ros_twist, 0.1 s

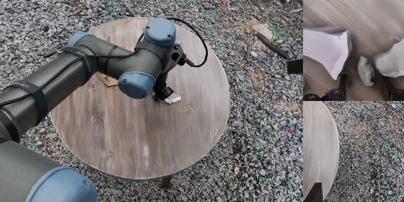R 374 -383 855, 48 1 -88, 0 -100 -1, 88. L 471 -48 554, 0 0 -100, -71 -71 0, 38. Camera 15 18 1409, 45 -6 -89, -3 -100 6

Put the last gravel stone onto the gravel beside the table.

right_twist: {linear: {x: 0.000, y: 0.000, z: 0.000}, angular: {x: 0.00, y: 0.00, z: 0.00}}
right_gripper: {position: 0.088}
left_twist: {linear: {x: 0.011, y: -0.015, z: -0.004}, angular: {x: 0.00, y: 0.00, z: 0.00}}
left_gripper: {position: 0.000}
